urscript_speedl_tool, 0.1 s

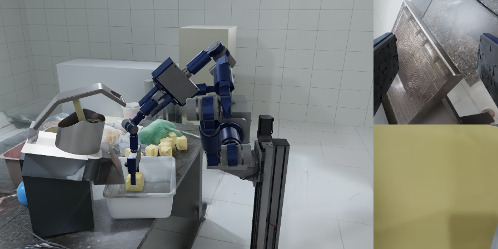R -290 912 1628, -5 99 10, 5 -10 99, 85. L -133 334 1087, -75 66 -8, 60 73 34, 52. Base. Head -24 42. Camera 985, 0 34 94, 100 0 0

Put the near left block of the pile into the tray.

speedl(in_tool([-0.095, 0.034, -0.203, 0.00, 0.00, 0.00]), a=5) # right
rq_move(1) # right
speedl(in_tool([0.000, 0.000, 0.000, 0.00, 0.00, 0.00]), a=5) # left
rq_move(100) # left
set_base([0.000, 0.000, 0.00])
set_head([0.00, 0.00])
